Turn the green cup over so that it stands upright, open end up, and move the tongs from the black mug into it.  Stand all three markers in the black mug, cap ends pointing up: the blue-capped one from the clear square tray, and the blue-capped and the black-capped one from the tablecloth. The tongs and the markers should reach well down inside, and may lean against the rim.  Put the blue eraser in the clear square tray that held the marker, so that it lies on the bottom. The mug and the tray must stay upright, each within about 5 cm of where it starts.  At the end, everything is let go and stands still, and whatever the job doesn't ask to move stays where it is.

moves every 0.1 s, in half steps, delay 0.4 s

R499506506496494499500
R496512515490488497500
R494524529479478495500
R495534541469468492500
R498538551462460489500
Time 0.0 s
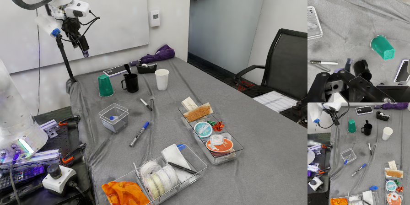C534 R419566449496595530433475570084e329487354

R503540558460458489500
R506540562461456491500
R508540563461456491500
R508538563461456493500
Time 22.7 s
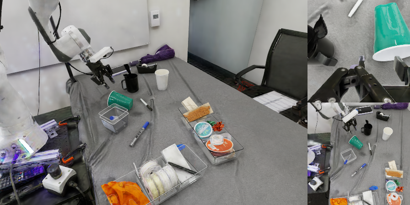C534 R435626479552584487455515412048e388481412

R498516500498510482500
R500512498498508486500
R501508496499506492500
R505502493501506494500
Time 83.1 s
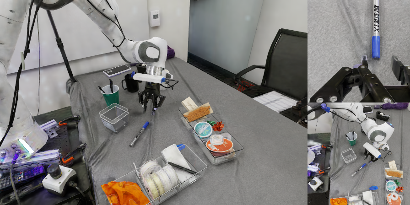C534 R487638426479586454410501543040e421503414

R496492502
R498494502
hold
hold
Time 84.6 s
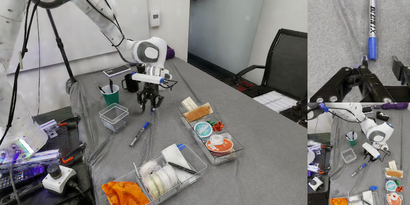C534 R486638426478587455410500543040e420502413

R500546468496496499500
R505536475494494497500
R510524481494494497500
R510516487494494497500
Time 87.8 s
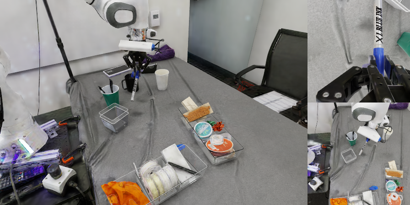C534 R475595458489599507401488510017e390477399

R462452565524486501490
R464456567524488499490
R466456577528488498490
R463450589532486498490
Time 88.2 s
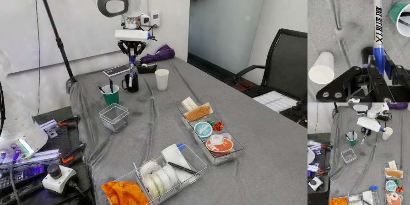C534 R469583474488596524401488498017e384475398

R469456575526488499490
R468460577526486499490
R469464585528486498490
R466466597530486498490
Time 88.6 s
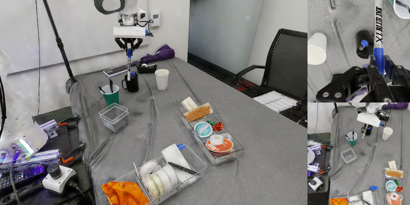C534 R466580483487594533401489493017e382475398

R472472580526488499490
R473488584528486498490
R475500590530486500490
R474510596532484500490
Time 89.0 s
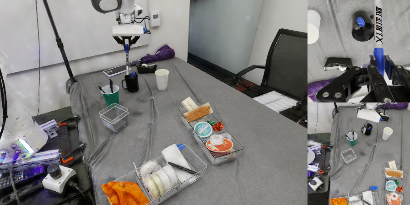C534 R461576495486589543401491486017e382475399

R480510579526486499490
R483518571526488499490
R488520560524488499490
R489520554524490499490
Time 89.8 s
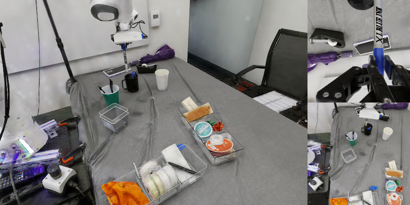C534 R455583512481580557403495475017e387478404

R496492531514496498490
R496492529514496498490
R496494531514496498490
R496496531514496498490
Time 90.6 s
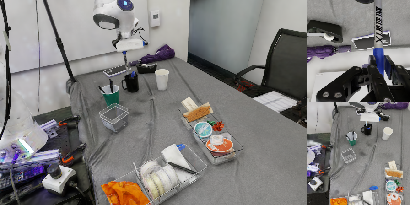C534 R454589517479575563404498471017e392480407

R499480520510500499490
R498480518510500499490
R498480518510498499490
R498484514508498499490
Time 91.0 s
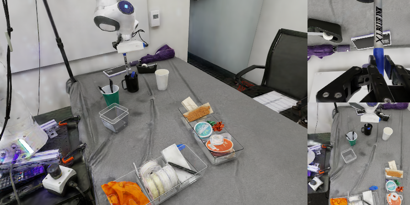C534 R453590517479574563405498470017e393481408

R501488508
R502494502
hold
hold
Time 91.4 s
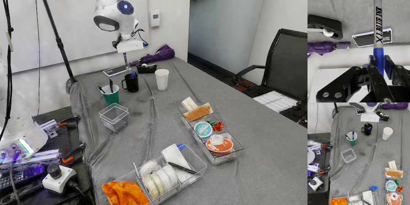C534 R453588520479573566405500470017e393481408

hold
R496500499
R496500499
R496500499
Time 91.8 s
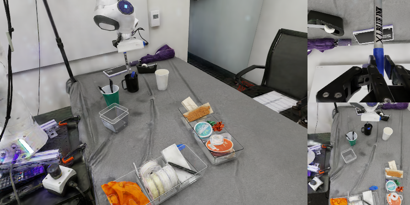C534 R454588520479572567405501470017e393481408

R496500499
R496500499
hold
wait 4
R500512498
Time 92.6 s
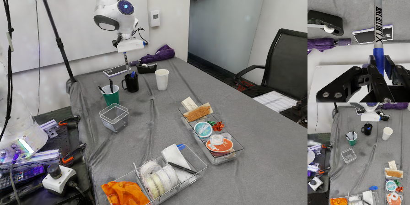C534 R453588520479572567405500469017e394481408

R500522498
R495540495
R491554493
R487564490
R484568486
R490568485
R498568482
R506562483
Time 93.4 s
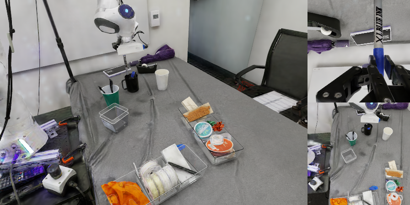C534 R451594519477571567405498469017e396482409

R508556485
R511548489
R509540491
R507528495
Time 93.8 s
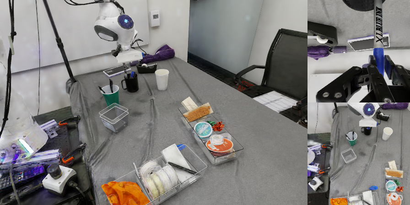C534 R450602517477571567405499469017e398484410

R508516499
R508510501498502496518
R506506501498502496518
R506504501498502496518
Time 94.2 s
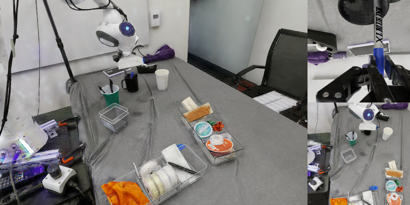C534 R451608516477571567405498469017e401486411

R506504501498502496511
R506504501
R504504501
R502504502
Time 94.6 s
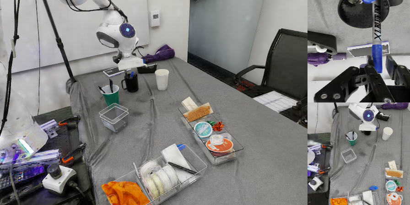C534 R451608515477571567405498469031e402486411

R500504500
hold
hold
hold
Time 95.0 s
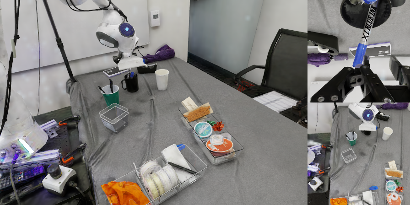C534 R452609516479572566405500470035e402486411

hold
R503488496
R505476489
R513454462498500498500
R520434437494500499500
R527438410488498498500
R524452390483496496500
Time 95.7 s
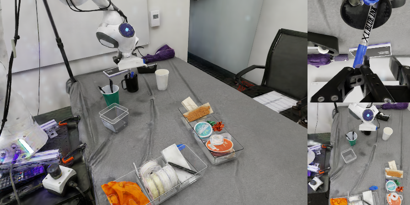C534 R452608516479572566405500470035e401486411

R517472381479496497500
R502486405484498498500
R500494405482498500493
R502496403480496499493
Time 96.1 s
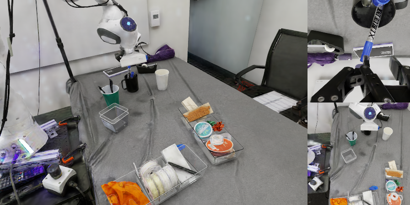C534 R458602509481575564405502469035e399483408

R508498392478496499495
R505494411484498500500
R504494409484498498500
R506496404482498498500
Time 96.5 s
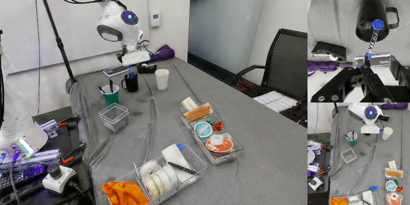C534 R463602495484581556405503468027e395481404

R508498394477498497500
R503496413482498500500
R503498411482498500494
R504500407482498498494
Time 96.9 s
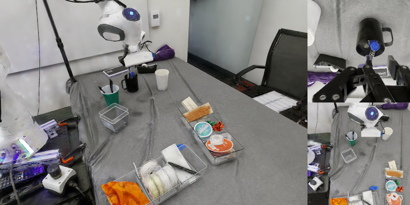C534 R467603485486585550406504467028e394480402

R509504396479498497500
R503500413484500500500
R505502411482500498500
R506504406482500498500
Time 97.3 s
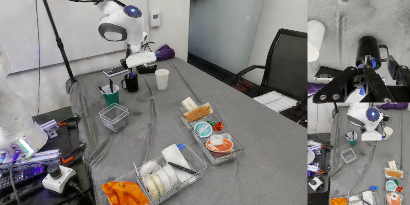C534 R471604474488590542406504465022e393479400

R509508396479498497500
R503504415484500498500
R505506413482500498495
R509508410481500496495
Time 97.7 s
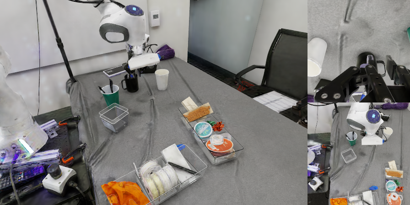C534 R476607462491594533407504463022e393479399

R513512401479500495500
R508510418483502496500
R509514416483502496500
R513518412481500494500
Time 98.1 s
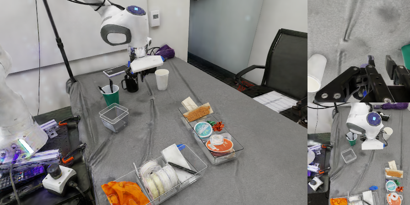C534 R479608452492596527408503462016e394479397

R518522403479500493500
R512520422483502496500
R514524422483502496495
R517528417481500496495
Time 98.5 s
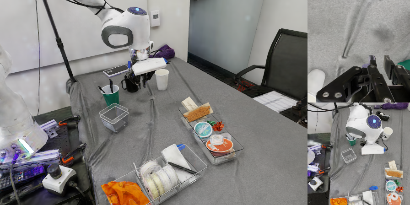C534 R483611441495598519408503461017e394479396

R522532406479500495500
R516526423483502496500
R516530421483502494500
R518532419481502494500
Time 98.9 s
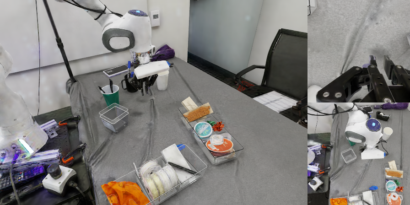C534 R486613430498599510409503459011e396479395

R522534408479500493500
R515528426483502496500
R516530423483502496495
R518532421483502494495
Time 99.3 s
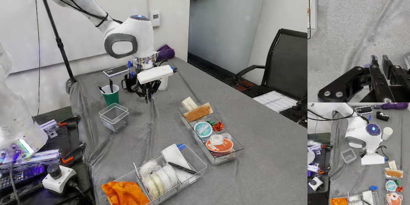C534 R491618418502600500409502458011e399481395

R525536410481500492495
R519530427485502494500
R519534427483502494500
R522536424481502494500
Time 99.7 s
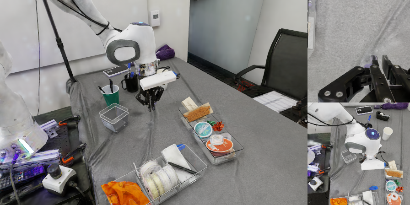C534 R494622409505600493410502457006e402482394

R528538418479502493490
R524530432483502494494
R522530439485502496500
R521526447485502496500
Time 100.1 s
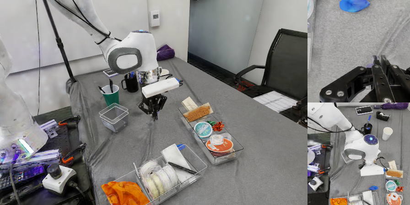C534 R497627398509599485410501456006e406485394

R522522449485502496500
R520520453487502496500
R517518459489502495500
R513514464490502497500
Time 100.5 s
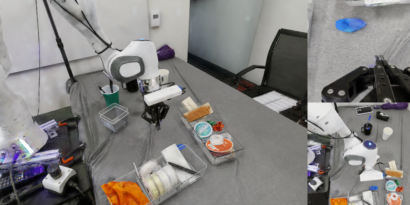C534 R501632388512597478411500455000e411488395

R511508472492502497500
R509506475494502497500
R509504475494502497500
R509506473494502497500
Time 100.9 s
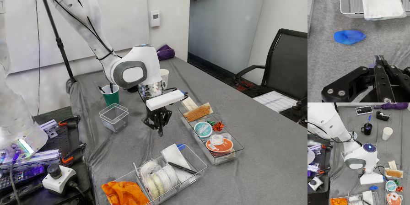C534 R503635384513596474411500454000e414490396

R508506471492504497500
R507506473494504497500
R505502479494504499500
R504500483
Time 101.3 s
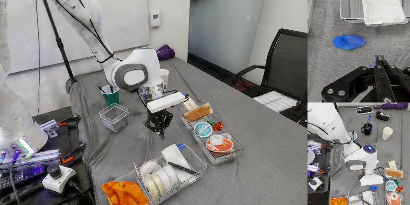C534 R504636382514595472411500454000e415491397

R502498486
R502496486
R500496486
R500496488
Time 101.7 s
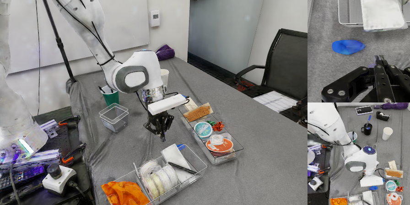C534 R504637381515595471411500454000e416492397

R499498492
R498500496
hold
hold
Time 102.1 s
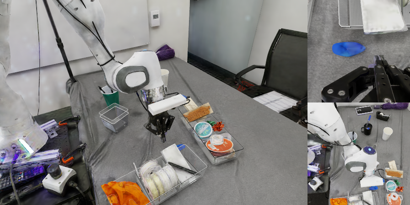C534 R505637379515594470411500455000e416492397

hold
hold
hold
hold
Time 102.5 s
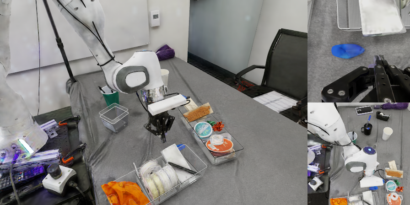C534 R505637379515594469411500455000e416492398

R501510496
R503520492
R506540485
R512558480
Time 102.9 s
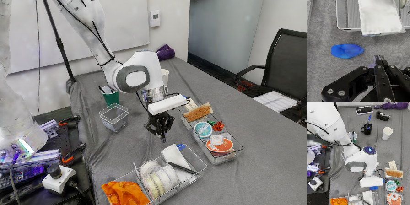C534 R504637379514594469410499455000e417493398

R516562480
R518560482
R518550486
R517540488503498496500
R515526494503498496500
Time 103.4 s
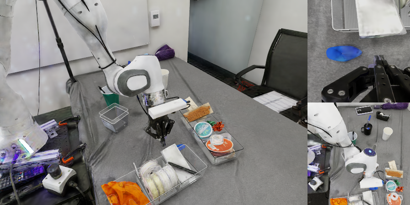C534 R504642377513594468410497456000e420496398

R512514496505498495500
R510506499505498495500
R510502499505500495500
R517500504
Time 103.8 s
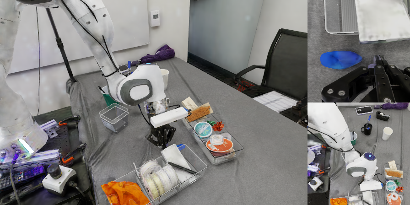C534 R505649375513594467410497456000e424500399

R523502509
R532504516
R539506523
R542508525
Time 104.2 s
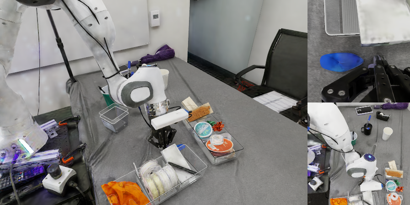C534 R506649374514594468410498456000e425501399

R542508525
R539508523
R539508523
R529508518
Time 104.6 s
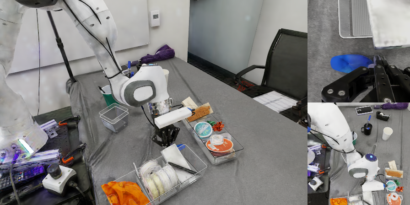C534 R511649376516593468411500455000e426502399

R525508519
R520508518
R518508516504502503500
R512508513504502503500
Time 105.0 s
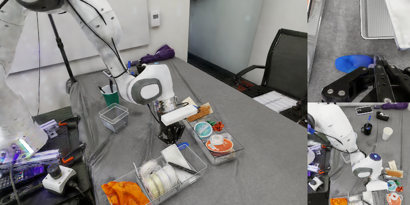C534 R517649379516593468411500454000e427504399

R505508509504502503500
R495498505504502503500
R488486504504502503500
R488486504504502503500
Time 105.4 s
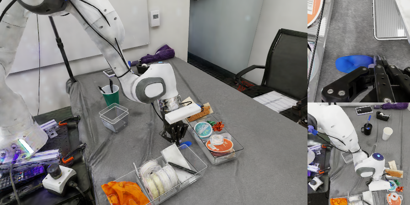C534 R520649380517593467411500455000e428506399

R488486504504502503500
R488486504504502503500
R486488504504502503500
R486490504504500503500
R486494504504498503500
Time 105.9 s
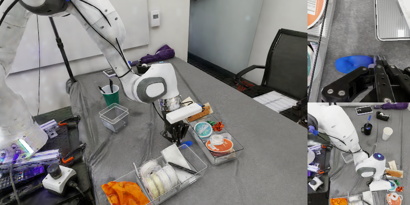C534 R520649380517593467411500455000e429506399

R488498504
R490500501
R494500501
hold
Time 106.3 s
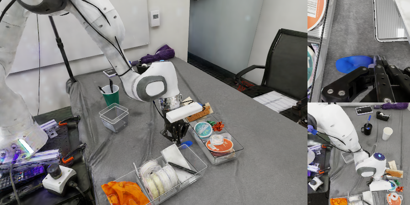C534 R520647380516593468410500456000e428505399

hold
hold
hold
hold
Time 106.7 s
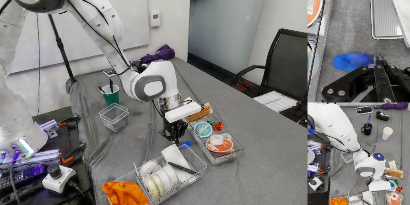C534 R518647380515594469411499455000e427504398

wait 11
R501476506502506500500
R500452512504512499500
R494448529506526497514
R485450542508540499506
R478464549510550499508
R476476551512556498500
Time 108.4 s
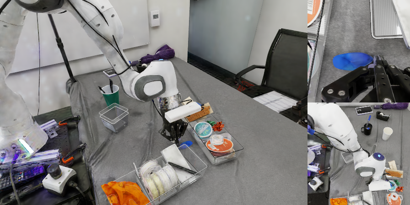C534 R519645381515594470410501456000e426503398

R480486547512558498508
R483490541510558499505
R490492532510558499508
R496494529510558499500
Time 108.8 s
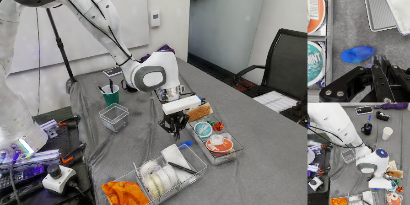C534 R518639387511596473403504475010e424500399

R499494522510558499508
R503496520510558499505
R508500513510558499508
R511504511510560499500
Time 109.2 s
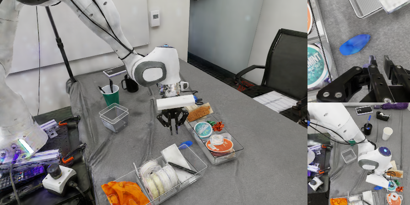C534 R516638393506598479400507506019e423499400

R515508504510560501507
R520512497510560501500
R525514489510558501508
R530516486510558501505
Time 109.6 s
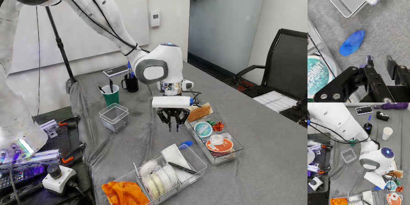C534 R517637395503599484406508534028e423499399

R534516481510558501508
R536516479512558500500
R528516484508542501500
R524514485506536501500
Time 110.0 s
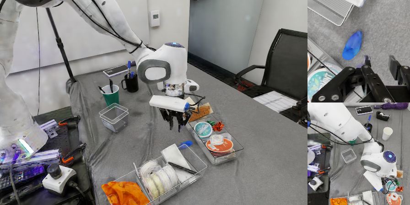C534 R519637393501600491419506558036e425501398

R523514489504532503500
R521512491504530503500
R521512491504528503500
R517512492504524503500
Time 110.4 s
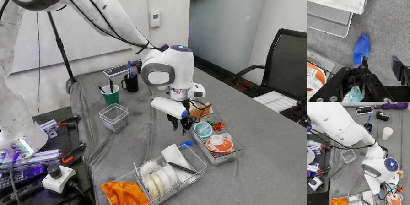C534 R523637390501600496433504574040e427503396

R517512490502522504506
R517512490502522504506
R517512492502522504505
R511512494502516504500
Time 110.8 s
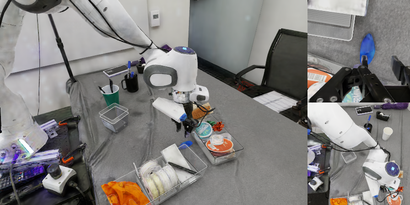C534 R525637388501600498441502581040e428504395

R508514497501512504500
R504514501501508506500
R504512503501506506500
R504512503501506504500
